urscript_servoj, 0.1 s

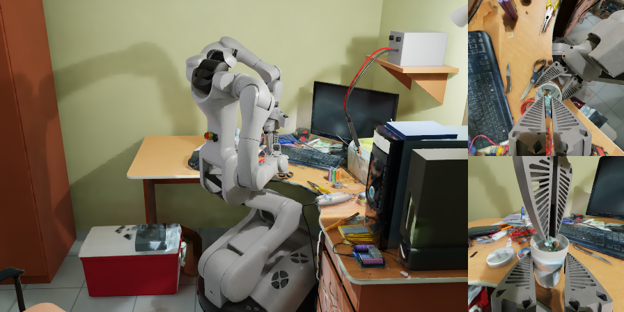R joints -110 -13 -22 -117 -8 -17 30, 151 121 51, 55 76 -35, 81 -59 0, 78. L joints -27 35 122 -118 -82 65 -14, 148 120 118, 0 0 -100, -99 -14 0, 14. Base. Camera -1289 -1385 848, 58 74 -34, 78 -62 0
servoj([-1.9141, -0.2300, -0.3817, -2.0464, -0.1413, -0.2911, 0.5256]) # right
rq_move(89) # right
servoj([-0.4780, 0.6148, 2.1273, -2.0524, -1.4380, 1.1342, -0.2429]) # left
rq_move(225) # left
set_base([0.000, 0.000, 0.0000])

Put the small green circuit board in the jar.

rq_move(175) # right
servoj([-0.4901, 0.5833, 2.1889, -2.0374, -1.4586, 1.0763, -0.2169]) # left
rq_move(238) # left
set_base([0.000, 0.000, -0.0001])
